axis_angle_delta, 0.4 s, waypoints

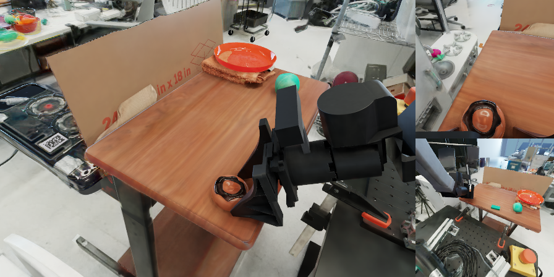R 469 240 12, 81 32 -49, 37 -93 1, 74. Camera 382 508 351, 39 -66 -64, -82 -56 7

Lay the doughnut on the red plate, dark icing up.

position: 1.1 0.8 0.8; rotation: 0.52 -0.83 0.20 2.5; gripper: 7.4
